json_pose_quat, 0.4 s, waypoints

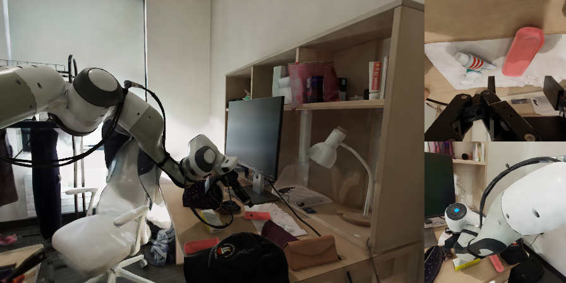R 831 125 81, 56 -32 -76, 52 86 2, 60. Camera 243 -501 432, 54 83 -12, 84 -54 1
{"arm": {"position": [0.831, 0.125, 0.081], "rotation": [0.335, 0.255, 0.903, -0.084], "gripper": 0.060}}

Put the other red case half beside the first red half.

{"arm": {"position": [0.853, 0.138, 0.065], "rotation": [0.327, 0.269, 0.902, -0.078]}}
